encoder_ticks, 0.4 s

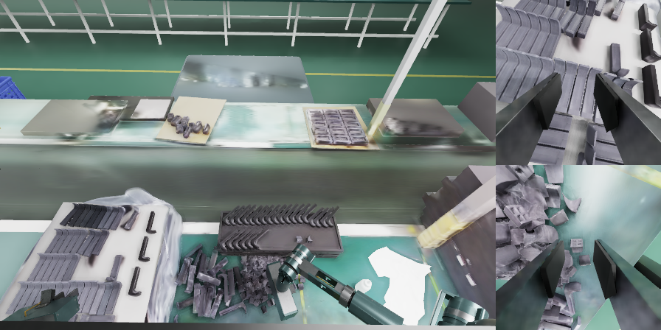R joints -81 87 38 -71 9 75 122, 305 -108 66, 0 -1 -100, -96 -28 0, 30. L joints -40 -95 77 -119 -18 30 8, 283 554 179, 64 8 -76, 21 -97 7, 34. Torso joints 392. Base. Camera 109 2 1003, 66 0 -75, 1 -100 1
1130,3037,2481,1239,2155,2901,3442,30,1595,972,2919,694,1845,2385,2138,34,392,0,0,2048

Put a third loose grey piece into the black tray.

1130,3042,2483,1259,2152,2886,3439,30,1595,972,2919,694,1845,2385,2138,34,392,0,0,2048
